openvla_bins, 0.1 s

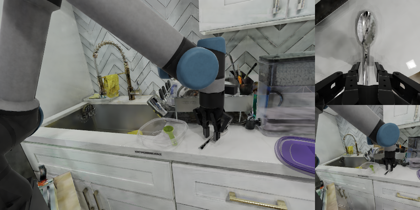R 185 99 528, 12 94 33, 64 18 -74, 27. Camera 321, -12 -94 -33

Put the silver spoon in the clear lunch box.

128 128 128 128 128 128 82
